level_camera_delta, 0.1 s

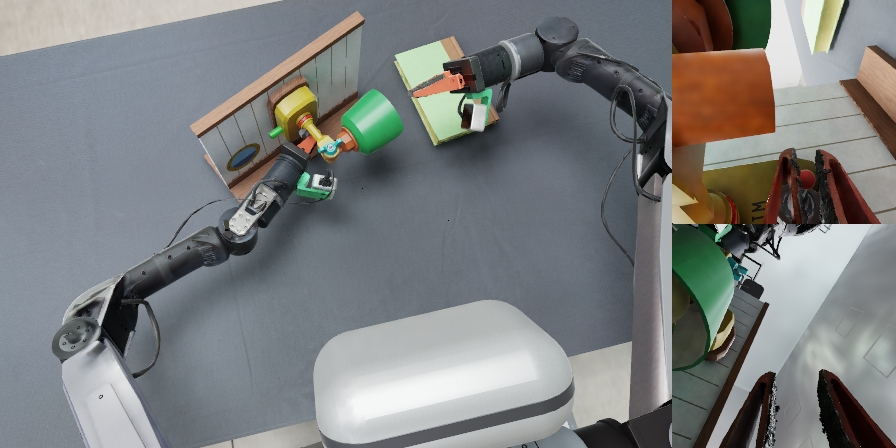R 129 740 421, -93 1 -36, 18 -86 -48, 20. L -40 890 410, 52 20 83, -18 98 -12, 10. Camera 1029, 0 96 27, 100 0 0

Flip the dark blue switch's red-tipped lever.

R500500500500500500501 L496524486495499498499
